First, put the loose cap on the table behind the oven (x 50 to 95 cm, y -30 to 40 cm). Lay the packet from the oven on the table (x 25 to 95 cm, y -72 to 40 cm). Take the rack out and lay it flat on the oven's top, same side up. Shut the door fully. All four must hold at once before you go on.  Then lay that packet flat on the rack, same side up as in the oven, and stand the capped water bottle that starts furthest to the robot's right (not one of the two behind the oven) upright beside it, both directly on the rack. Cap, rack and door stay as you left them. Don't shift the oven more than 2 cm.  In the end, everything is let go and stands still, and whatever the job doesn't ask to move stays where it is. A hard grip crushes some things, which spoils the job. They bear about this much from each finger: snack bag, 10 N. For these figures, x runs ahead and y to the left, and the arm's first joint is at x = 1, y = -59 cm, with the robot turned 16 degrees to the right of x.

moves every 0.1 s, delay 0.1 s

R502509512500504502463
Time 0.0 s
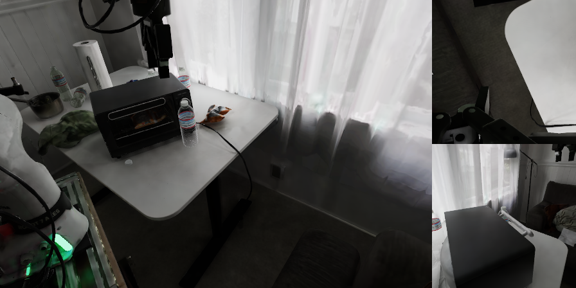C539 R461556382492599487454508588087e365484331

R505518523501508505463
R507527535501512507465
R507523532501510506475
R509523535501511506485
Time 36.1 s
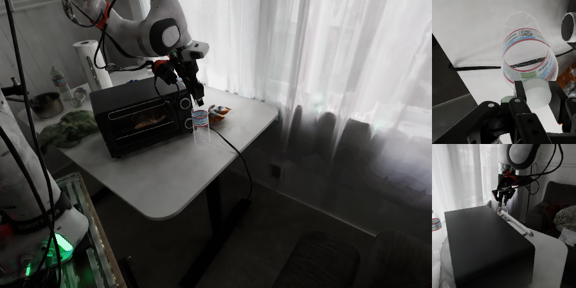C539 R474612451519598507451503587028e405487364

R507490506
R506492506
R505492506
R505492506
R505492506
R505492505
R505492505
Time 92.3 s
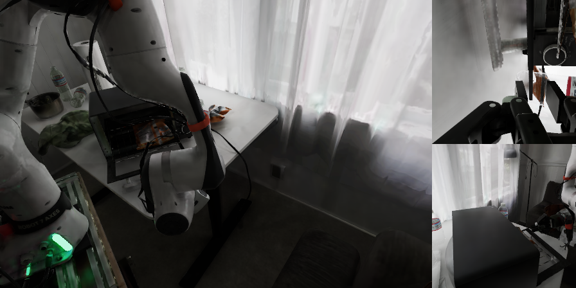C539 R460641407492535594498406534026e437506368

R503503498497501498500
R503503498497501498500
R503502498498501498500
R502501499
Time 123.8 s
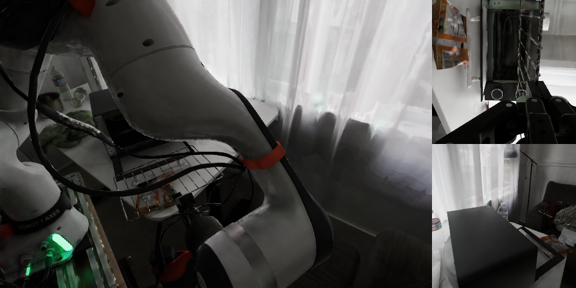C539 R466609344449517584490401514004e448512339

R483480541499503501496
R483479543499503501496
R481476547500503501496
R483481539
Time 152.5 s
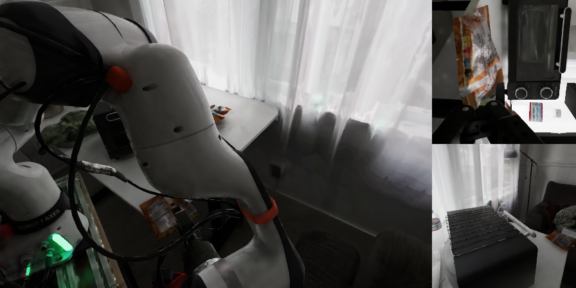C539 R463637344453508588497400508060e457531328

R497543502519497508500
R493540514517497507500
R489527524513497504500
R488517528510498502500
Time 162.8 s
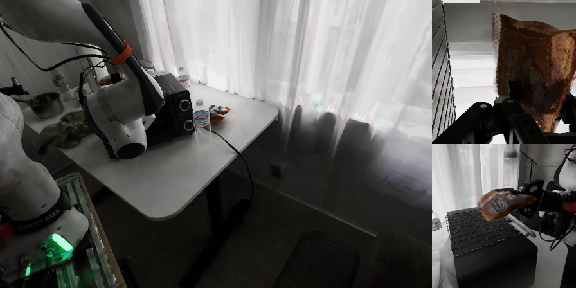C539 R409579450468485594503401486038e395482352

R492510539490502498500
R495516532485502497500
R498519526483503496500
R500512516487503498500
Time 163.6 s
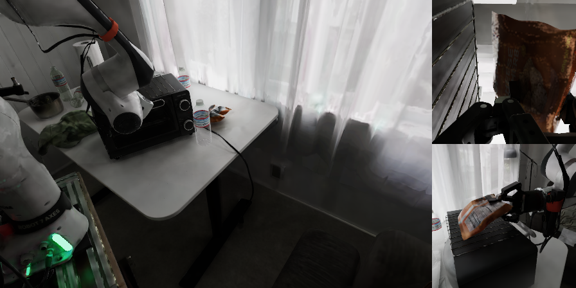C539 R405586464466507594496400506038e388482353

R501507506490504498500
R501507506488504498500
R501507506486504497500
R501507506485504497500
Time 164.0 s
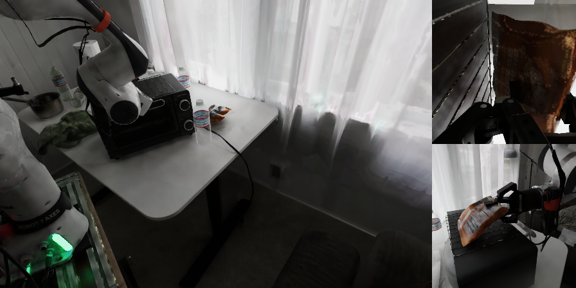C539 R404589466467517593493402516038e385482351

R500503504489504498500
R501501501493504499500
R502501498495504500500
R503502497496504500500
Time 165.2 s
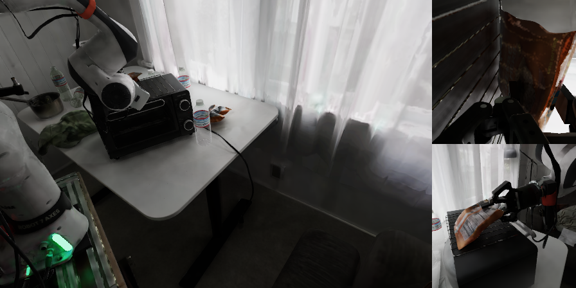C539 R404590467470527591491404526038e380481348

hold
hold
hold
hold
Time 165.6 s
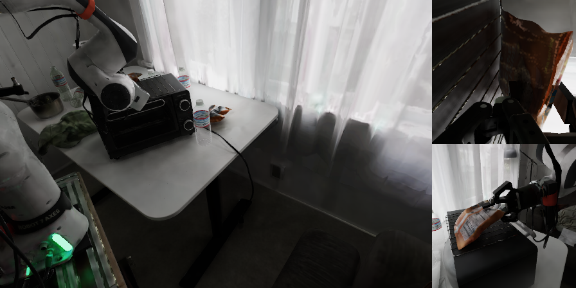C539 R404590467470527592491404526038e380481348

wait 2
R499497499498500499509
R500494498496500499509
R503494488492500497512
R506494478488499495505
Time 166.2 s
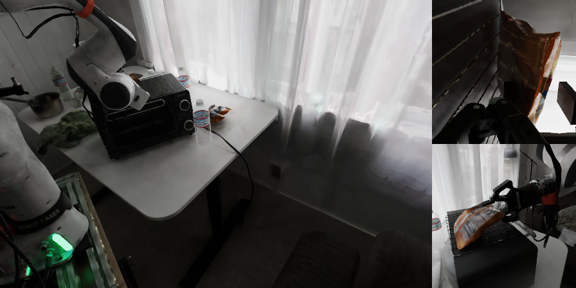C539 R405589466471529591492404528047e377482346

R509494466484499494510
R511494458481499493506
R513493452480500492511
R513492448480500492506
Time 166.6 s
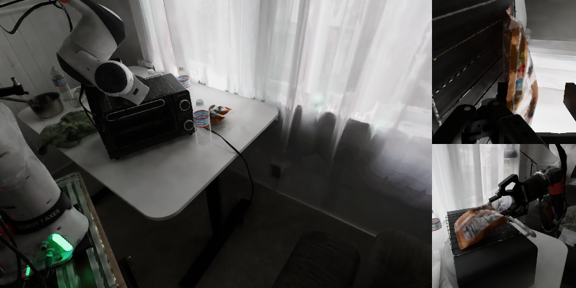C539 R408588458472545585487411543059e368483337

R509493460486500494500
R520496474486500492513
R533501485484499489513
R536505493485499490512
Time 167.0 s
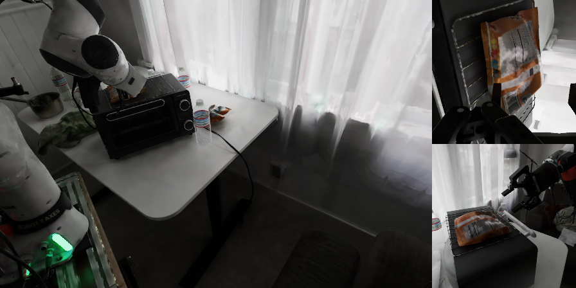C539 R412585448475559577480419555075e358487329

R545504499484499489500
R550505502482498489500
R546507504483498490500
R549508507483498490500
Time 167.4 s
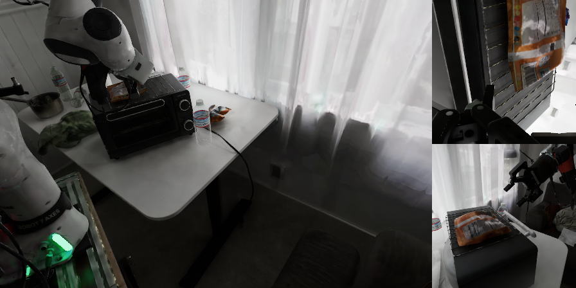C539 R423585446483572568471431566078e358486332

R551509508482497489500
R546510507483497491500
R549510509483497490500
R552511509482497489500
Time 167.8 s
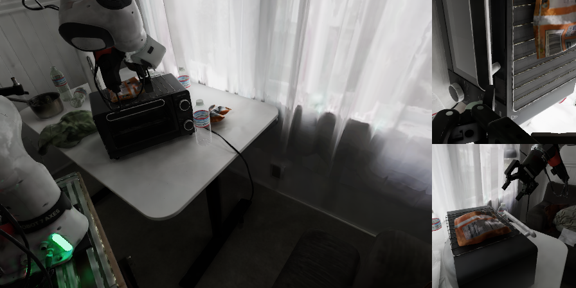C539 R435586446490583556463445575078e362484339

R545510509484498491500
R547511510483498491500
R550513510482497490500
R543512510485497492500
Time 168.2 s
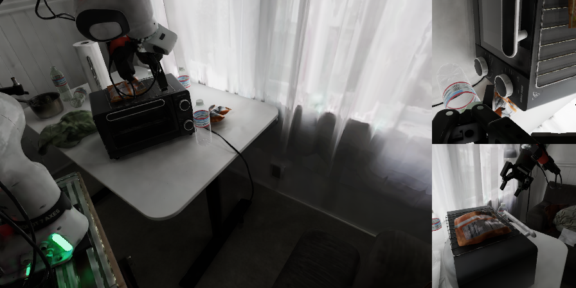C539 R447587446500591540457464583078e368483346

R538512512488497493500
R535512511489497494500
R535512510489497494500
R535511510488498494500
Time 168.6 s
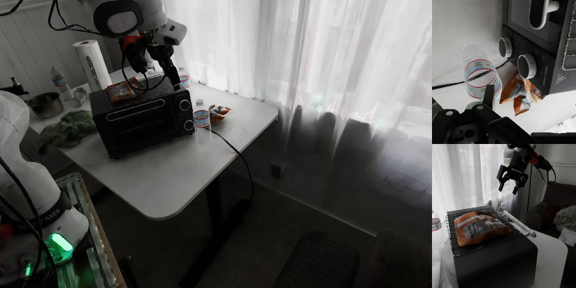C539 R456590447507595529454478586078e375482352

R535513511489498494500
R536514512489498494500
R536516512490497494500
R536517512490497495500
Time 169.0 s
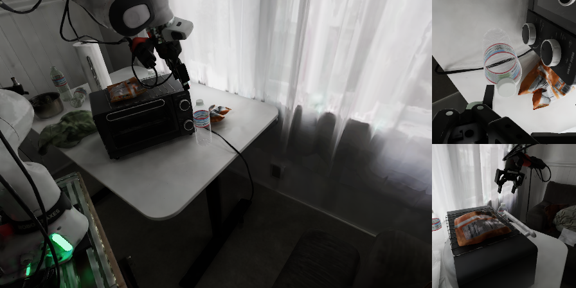C539 R464593448516597517452493587078e382482356

R530522513493497497500
R524525513496498499500
R518526513
R514520511
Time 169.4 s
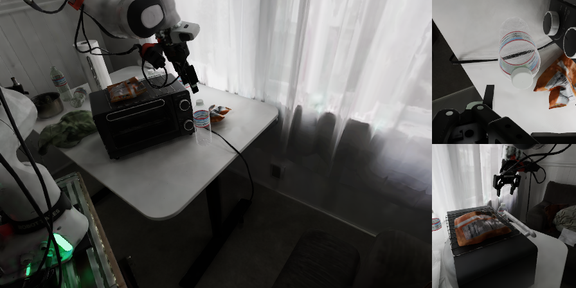C539 R470598449520598510451501587078e392483358

R512517511
R512514510
R511513509
R511513508
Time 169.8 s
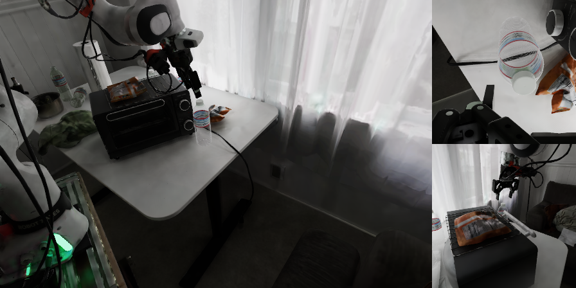C539 R471603450519598510451501587078e398484359

R511512508
R512512507500498500500
R512512507
R511510507
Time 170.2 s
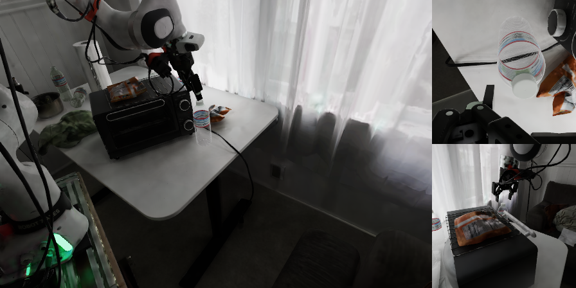C539 R472605450520598509451502587078e401485359

R510507506
R510505506
R510503505
R510503505
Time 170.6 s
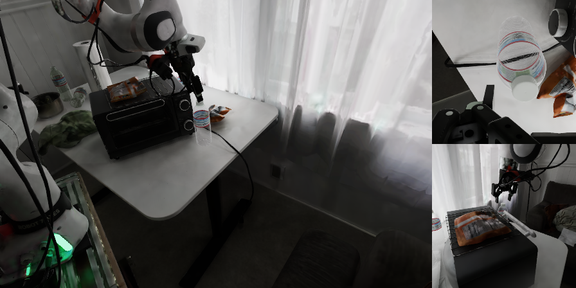C539 R472606451519598509451501587078e403485359

R509503505
R508504504
R505503504
R502502503
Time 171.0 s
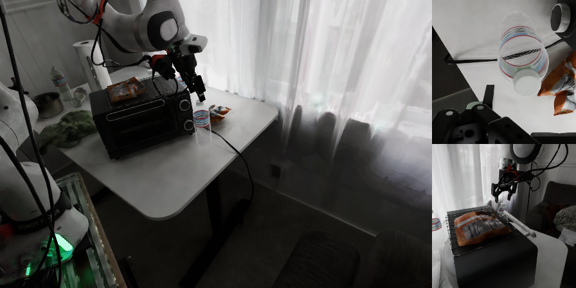C539 R474607451519598510450501587078e405486359

R500500502
R498499501
R498498500
R498498499
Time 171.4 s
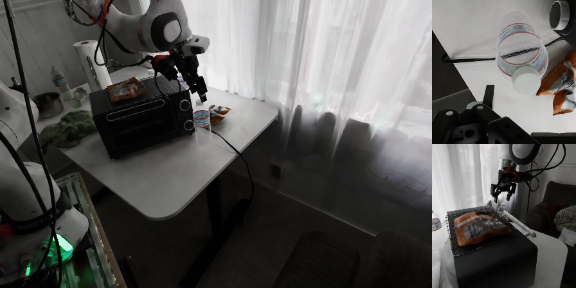C539 R474607452518598510450500586078e407486359

R499499498
R500499497
R500499497
R500499497
R500499497
R500499497
R501508494
R501517491
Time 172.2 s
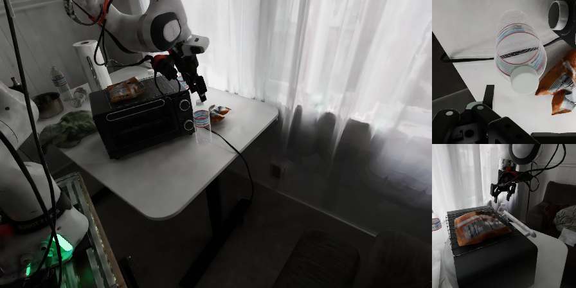C539 R475607452519598510450501586078e407486359

R501520492
R501520496
R500515500501500501460
R500511503501500501460
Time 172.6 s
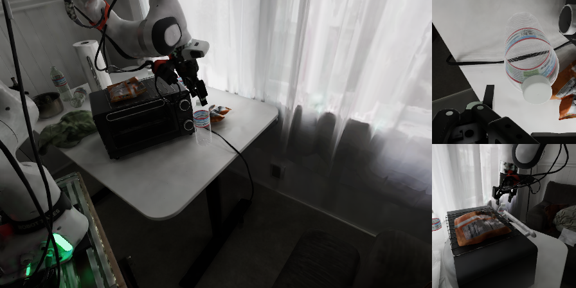C539 R475611450520598509450503586075e408486359

R499508503501500501460
R499506503501500501460
R499506504501500501460
R499506504501500501460
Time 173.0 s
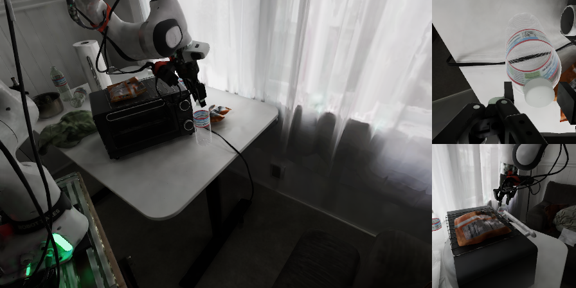C539 R475611450520598509449502586037e409487359

R499506503501500501463
R499505502501500501472
R499505501500501502472
R499505501500501502472
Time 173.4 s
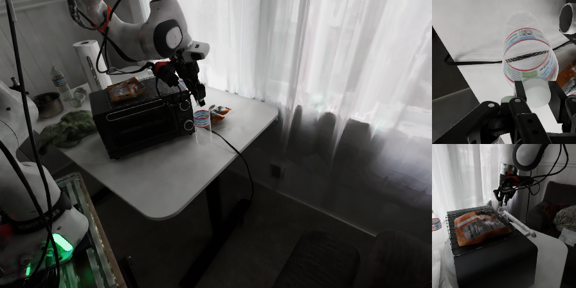C539 R475612450520597510449502586028e409487359

R498505501
R498505501
R498505500
R498505500
R498499500
R498493500
R498471500
R498449500
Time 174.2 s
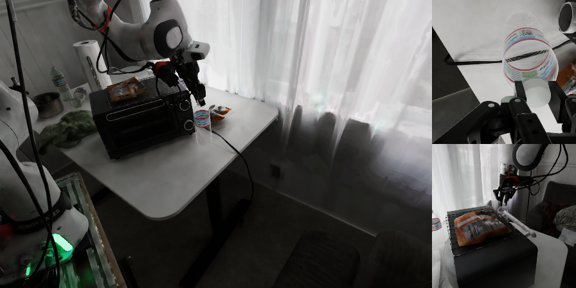C539 R475611450519598510451501587028e408486359

R499428500
R501409500499498498490
R500422499499498496490
R498421498499498496490
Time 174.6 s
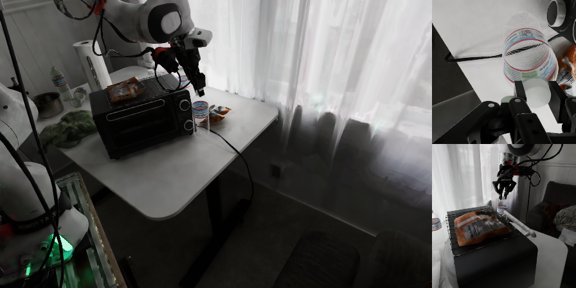C539 R476596451516598510451499587028e401485358

R495422497499498497490
R494416498
R496409499
R496427500501497498490
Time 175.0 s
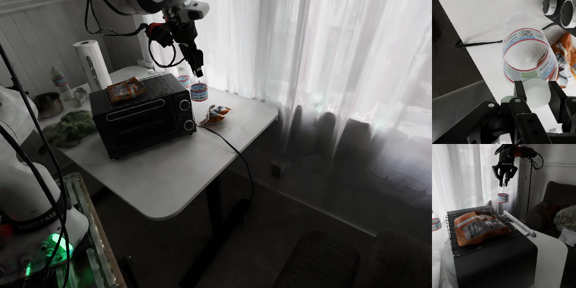C539 R477579450518598509452501588028e390483357

R492427502501497499490
R487426504501497500490
R473429515
R460431526501497500490
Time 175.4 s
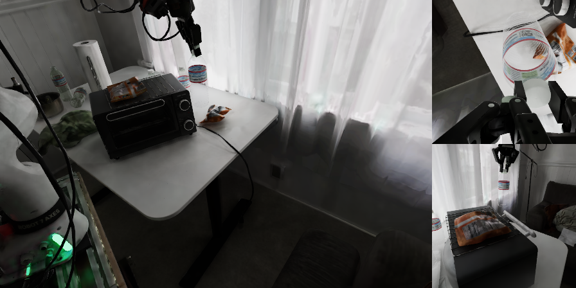C539 R476562451519598508452502588028e385482356

R451448532502497500490
R446464534
R448476532
R450482530
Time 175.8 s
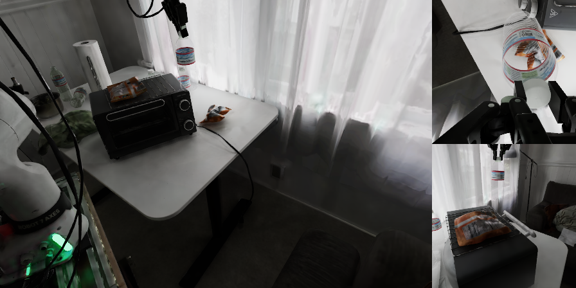C539 R464553460519598509450502587028e381482356

R452483530
R454483529
R454482530
R454482530
